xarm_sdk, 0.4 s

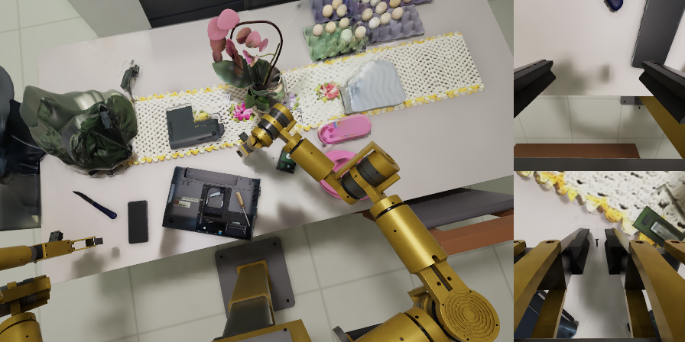R 588 -117 33, 22 11 -97, 43 -90 0, 18. L 350 484 133, 2 -2 -100, 2 -100 2, 91. Camera 300 -98 1052, 18 -4 -98, -22 -98 0
right.set_servo_cartesian([588.2, -117.3, 33.1, -179.9, -14.0, 25.6])
right.set_gripper_position(169)
left.set_servo_cartesian([350.1, 483.8, 133.4, 178.9, -0.9, 0.9])
left.set_gripper_position(850)

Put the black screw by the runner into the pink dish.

right.set_servo_cartesian([587.9, -117.5, 28.2, -179.8, -13.8, 25.5])
right.set_gripper_position(183)
left.set_servo_cartesian([351.7, 485.4, 134.3, 178.8, -1.0, 0.9])
